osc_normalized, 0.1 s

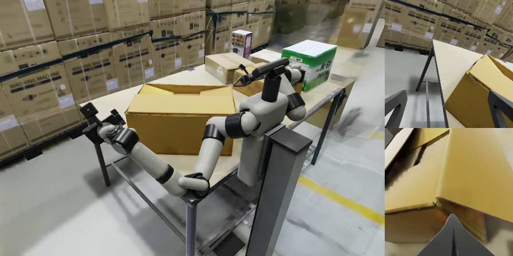R 486 -400 229, 39 86 -34, 69 -52 -51, 0. L 336 533 412, 96 -25 -16, -17 -90 40, 88. Camera -473 777 910, 63 -53 -56, -65 -76 0

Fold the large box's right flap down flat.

[-0.001, -0.046, -0.078, 0.024, -0.014, -0.038, 1.00, 0.000, 0.000, 0.000, 0.000, 0.000, 0.000, -1.00]
